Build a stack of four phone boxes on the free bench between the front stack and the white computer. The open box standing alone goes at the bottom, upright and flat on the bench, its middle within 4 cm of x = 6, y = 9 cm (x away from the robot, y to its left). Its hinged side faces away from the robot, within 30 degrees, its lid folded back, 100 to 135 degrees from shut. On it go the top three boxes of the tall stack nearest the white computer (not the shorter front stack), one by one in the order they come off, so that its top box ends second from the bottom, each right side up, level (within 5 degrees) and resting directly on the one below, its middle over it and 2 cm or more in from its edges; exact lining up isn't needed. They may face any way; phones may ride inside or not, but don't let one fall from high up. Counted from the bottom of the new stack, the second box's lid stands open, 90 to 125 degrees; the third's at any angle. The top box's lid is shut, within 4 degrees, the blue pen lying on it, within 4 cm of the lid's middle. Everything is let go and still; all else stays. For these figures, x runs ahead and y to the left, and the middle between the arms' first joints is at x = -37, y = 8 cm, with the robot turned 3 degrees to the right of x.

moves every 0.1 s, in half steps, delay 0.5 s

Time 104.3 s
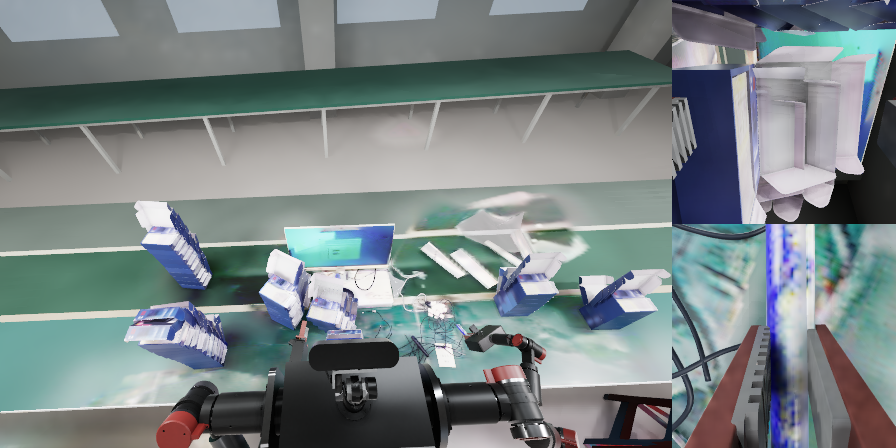C548 R645828362479591537587500549012e645755266 L463790360511500599501400500069e446750228

R490476494
R490478494
R494488498
hold
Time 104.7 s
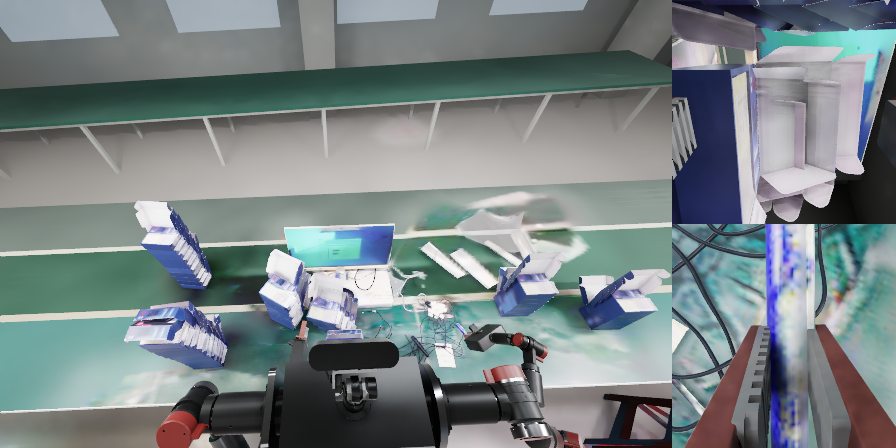C548 R643823361479590537587501549012e646754265 L463790360511500599501400500069e446750228

hold
hold
R473502513500498504500e487510511
R402502548501492514500e458536546
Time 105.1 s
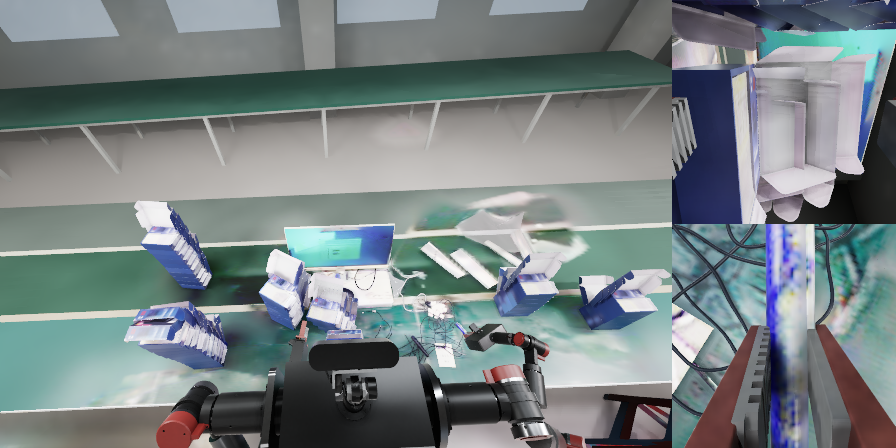C548 R641819360479590537587500549012e647753263 L463790360511500599501400500069e446750228

R318490590505482522500e422554589
R263462615509472526500e396554621
R251432615513466523500e390536633
R286420592513466515500e405514618
R365438556508478508500e438502579
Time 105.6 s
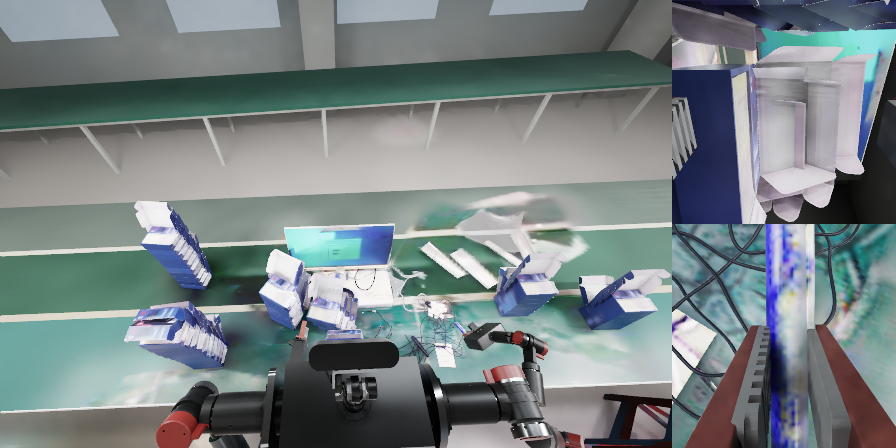C548 R633820364474590536586504551012e641756270 L463790360511500599501400500069e446750228

R447472522504492504500e474498533
R490494504
R500500500
hold
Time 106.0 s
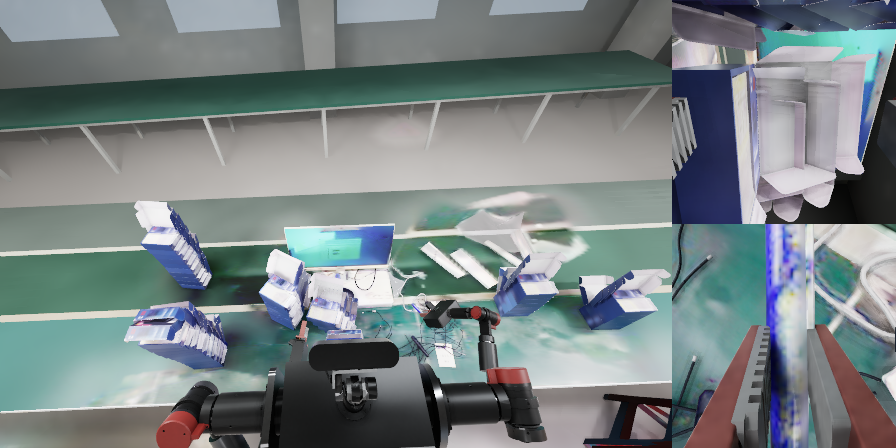C548 R583808387452581534570512571012e624764290 L463790360511500599501400500069e446750228

hold
R480500509500498500500e487498513
R427496531500492500500e456494546
R361482556500482498500e416484582
